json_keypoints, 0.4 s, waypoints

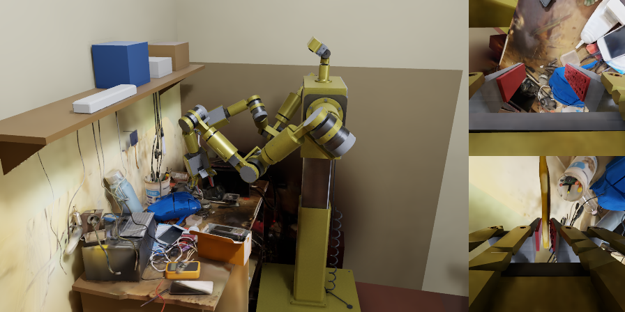R 606 -69 362, 89 7 -46, -33 78 -53, 12. L 479 180 192, -11 -39 -91, 77 55 -32, 60. Camera 126 1768 928, 13 -93 -34, -99 -14 0
{"right": {"points": [500.0, -76.7, 417.1, 611.8, -81.3, 370.8, 601.1, -56.2, 353.8]}, "left": {"points": [491.9, 226.7, 302.1, 509.8, 202.0, 179.4, 448.7, 157.8, 205.3]}}

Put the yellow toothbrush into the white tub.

{"right": {"points": [570.0, -77.6, 396.2, 686.1, -91.1, 365.9, 684.5, -65.0, 359.9]}, "left": {"points": [492.0, 226.5, 302.2, 510.7, 202.4, 179.1, 448.0, 157.0, 205.7]}}
